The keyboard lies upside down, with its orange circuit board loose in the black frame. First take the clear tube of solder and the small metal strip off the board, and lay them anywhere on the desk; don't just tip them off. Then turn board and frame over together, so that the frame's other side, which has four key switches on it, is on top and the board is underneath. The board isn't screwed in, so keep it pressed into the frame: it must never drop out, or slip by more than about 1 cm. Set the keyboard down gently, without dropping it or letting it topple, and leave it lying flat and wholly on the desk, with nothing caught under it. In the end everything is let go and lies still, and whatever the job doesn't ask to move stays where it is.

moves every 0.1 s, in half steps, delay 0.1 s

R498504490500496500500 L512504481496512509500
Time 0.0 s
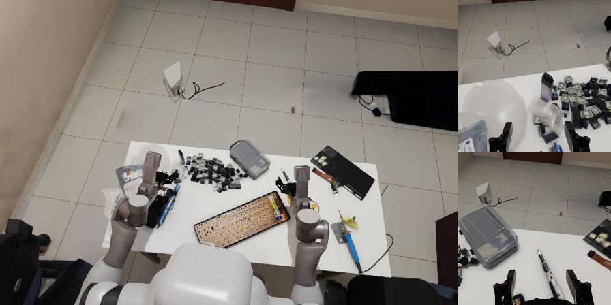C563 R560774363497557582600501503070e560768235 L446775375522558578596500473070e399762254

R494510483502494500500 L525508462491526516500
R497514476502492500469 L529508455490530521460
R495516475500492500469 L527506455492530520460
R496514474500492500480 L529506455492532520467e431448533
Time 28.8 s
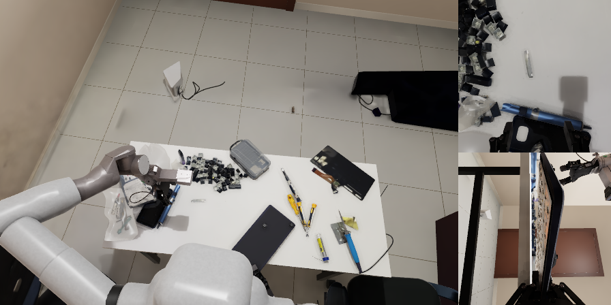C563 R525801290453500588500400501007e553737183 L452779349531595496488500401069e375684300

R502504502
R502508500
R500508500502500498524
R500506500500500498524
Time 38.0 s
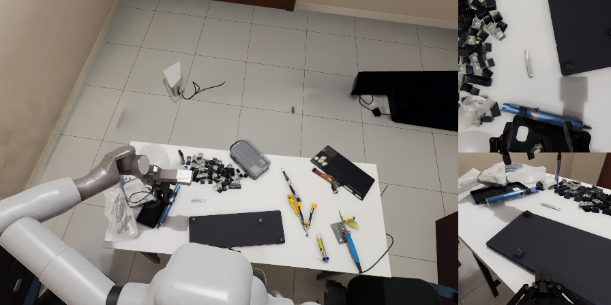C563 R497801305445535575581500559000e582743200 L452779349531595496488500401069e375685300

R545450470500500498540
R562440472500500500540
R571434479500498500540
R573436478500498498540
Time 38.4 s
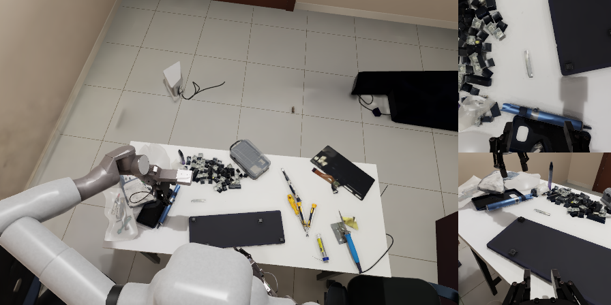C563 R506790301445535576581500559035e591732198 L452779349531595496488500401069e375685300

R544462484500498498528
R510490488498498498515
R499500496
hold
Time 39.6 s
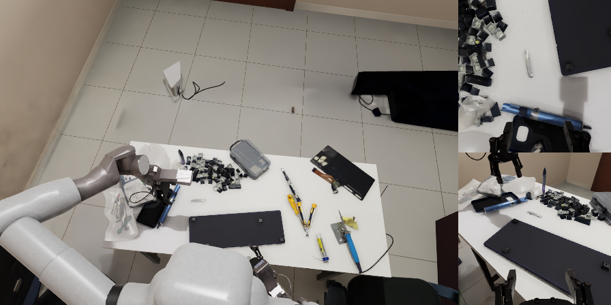C563 R514784299445536575581499559069e600720200 L452779349531595496488500401069e375685300

hold
hold
hold
hold
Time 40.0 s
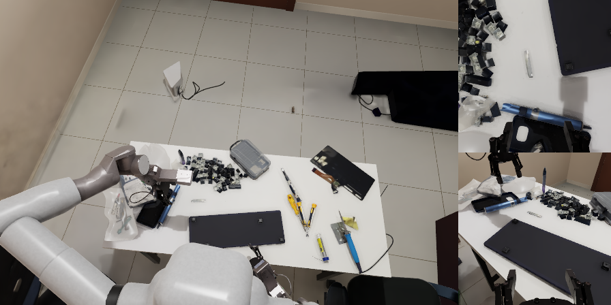C563 R514784299445536575581499559069e600720200 L452779349531595496488500401069e375685300

done
